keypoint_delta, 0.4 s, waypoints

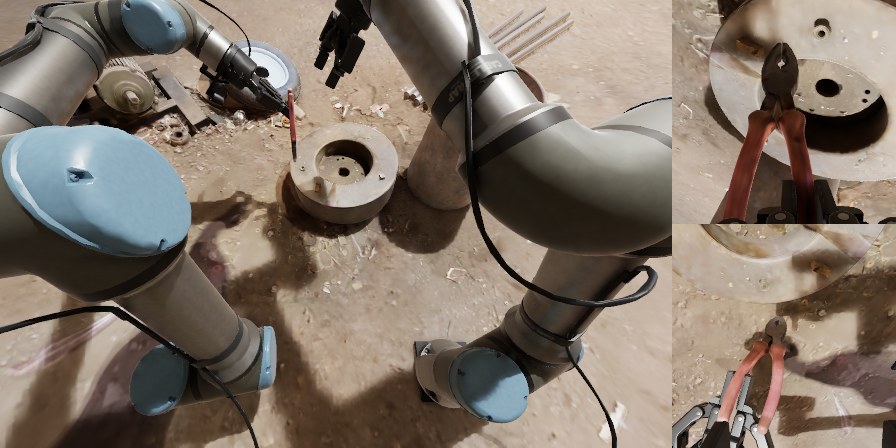R -36 340 525, -52 81 -28, 31 -13 -94, 87. L -138 445 546, 68 72 -15, -17 35 92, 14. Camera 747, -2 90 43, 100 2 0

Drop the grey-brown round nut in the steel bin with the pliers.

R465527527504503482481469484 L500500500502495487497505513
